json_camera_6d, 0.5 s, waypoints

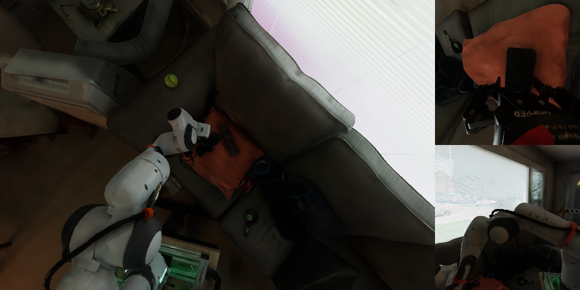R -54 1 977, 35 37 86, -52 -69 51, 89. Camera 1133, 0 -7 -100
{"arm": {"position": [-0.054, 0.001, 0.977], "rotation": [-0.778, 0.626, 0.046, -0.522, -0.687, 0.506], "gripper": 0.089}}

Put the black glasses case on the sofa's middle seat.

{"arm": {"position": [-0.053, 0.000, 0.979], "rotation": [-0.779, 0.626, 0.045, -0.526, -0.690, 0.498], "gripper": 0.088}}
